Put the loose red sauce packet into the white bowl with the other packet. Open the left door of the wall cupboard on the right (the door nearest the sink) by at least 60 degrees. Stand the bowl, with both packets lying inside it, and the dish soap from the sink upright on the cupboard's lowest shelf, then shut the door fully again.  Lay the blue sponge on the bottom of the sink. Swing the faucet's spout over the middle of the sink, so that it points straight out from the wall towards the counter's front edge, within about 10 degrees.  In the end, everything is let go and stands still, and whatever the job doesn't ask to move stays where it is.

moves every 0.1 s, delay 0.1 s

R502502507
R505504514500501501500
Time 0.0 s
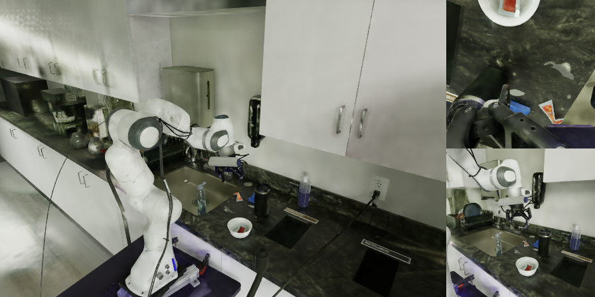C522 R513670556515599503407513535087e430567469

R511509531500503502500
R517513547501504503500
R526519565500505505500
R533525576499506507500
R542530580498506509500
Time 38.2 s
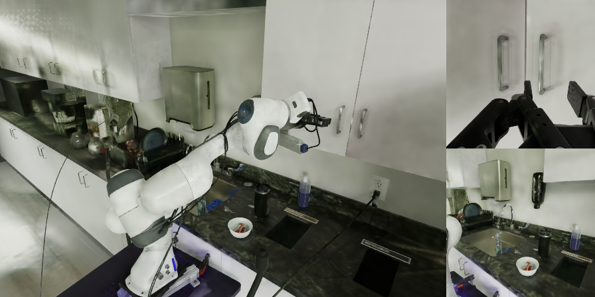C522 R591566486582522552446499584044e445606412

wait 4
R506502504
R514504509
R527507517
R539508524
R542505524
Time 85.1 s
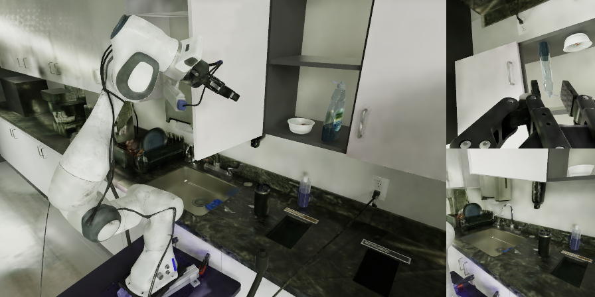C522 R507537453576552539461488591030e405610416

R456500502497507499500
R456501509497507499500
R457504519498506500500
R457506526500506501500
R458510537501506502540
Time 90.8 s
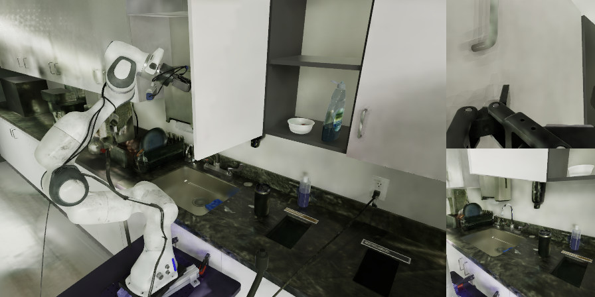C522 R483548517589545509489501599087e379605440

R524498478
R528497476
R532497473
R535498470
R543498465
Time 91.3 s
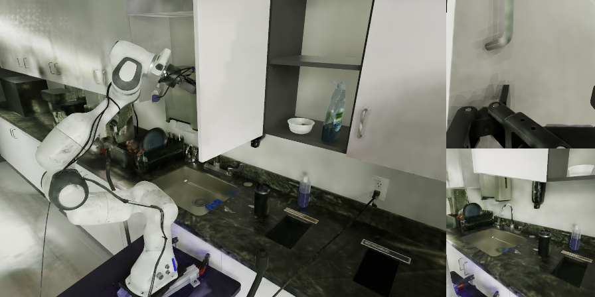C522 R491548508589545509490501599087e379605439

R550498462
R560499461
R567499462501499499500
R574499468
R579498476
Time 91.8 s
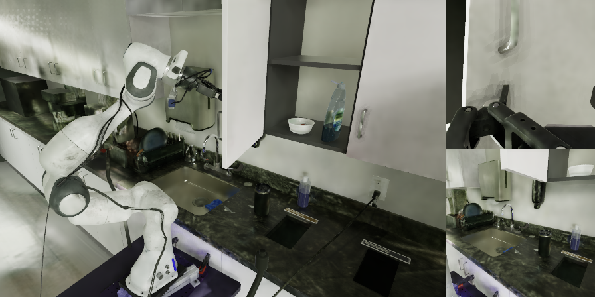C522 R511548490590544509491500600087e383604436

R584497485
R587496490499499500500
R590493496
R592491499
R593489504
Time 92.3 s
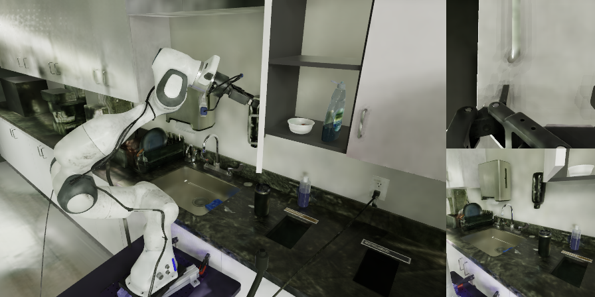C522 R538550482590543510489499599087e394595435

R594488508498501500500
R595488513
R595487517e572453528
R595487522498502499500
R595487526498502498500
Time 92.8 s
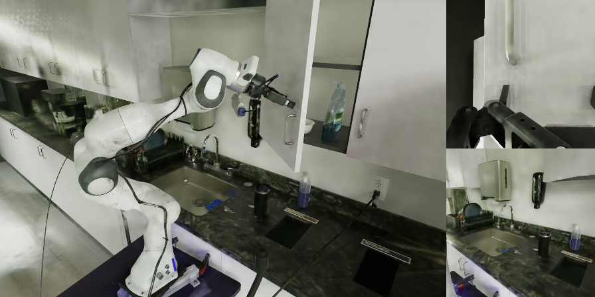C522 R567551484589543511488498599087e412582440

R589487529498503498500
R582486531497503498500
R569486531498503498500
R557485531499502498500
R546485530
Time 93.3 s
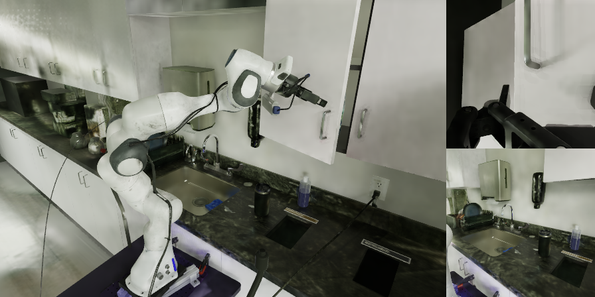C522 R592551490590542509490500600087e431573450

R539486528
R532486526
R528486525
R524487523
R521487523
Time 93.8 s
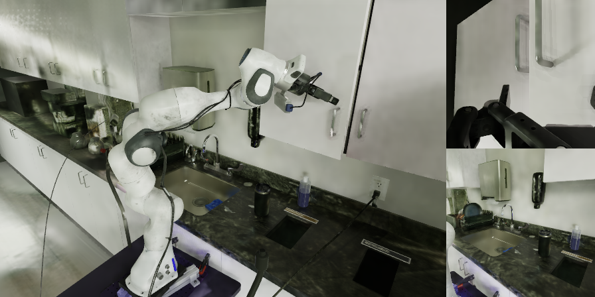C522 R601550494590542508491500600087e439570457

R518488522
R516488522
R513488521
R511489520
R510489519
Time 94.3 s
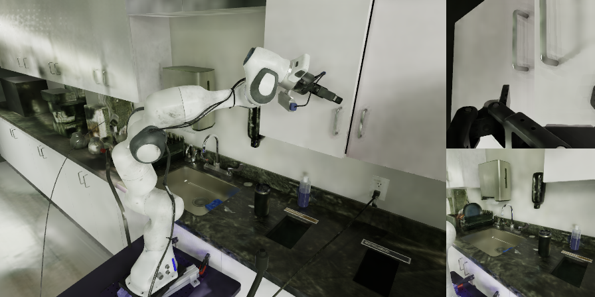C522 R604550495590542508492500600087e442569460

R509489519
R509489519
R508489519
R508490517
R506493514
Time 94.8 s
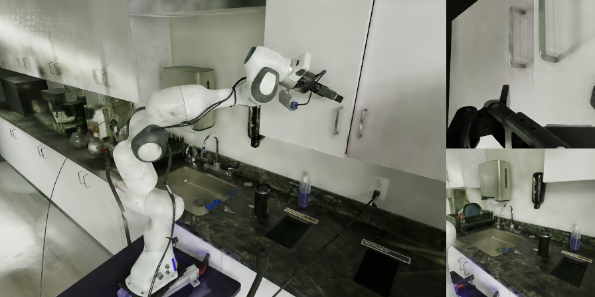C522 R605548498591542509491500600087e443569462

R504497508
R502499502
R500501497
R498503498
R498503498
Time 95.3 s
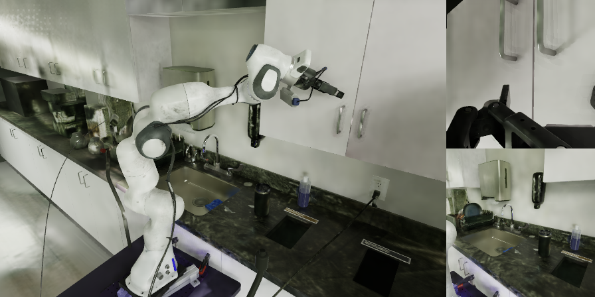C522 R606547500591541508491501600087e445569465

R498503498
R498503498
R498503498
R498503498
R498503499
R498502499
R498502499
R498501499
R498500499
R498500499
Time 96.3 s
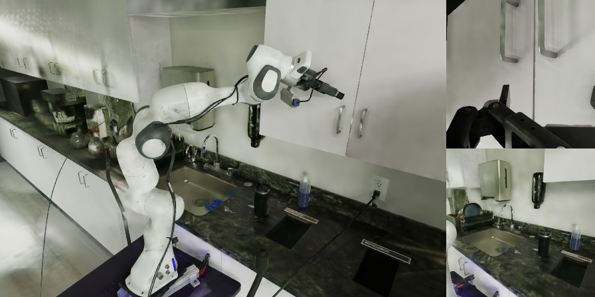C522 R606547500591541508491501600087e444569465

R498500499
R498500500
R498500500
hold
hold
hold
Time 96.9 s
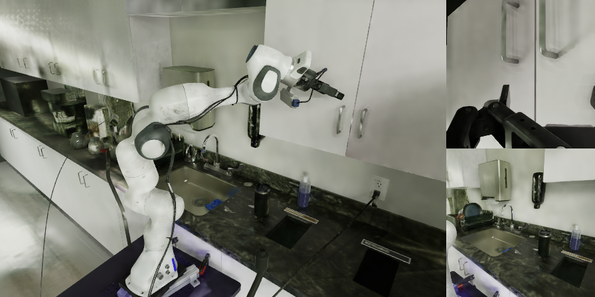C522 R606548499591541508491500600087e444569464

hold
hold
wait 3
R494500495
R489500492
R476500484
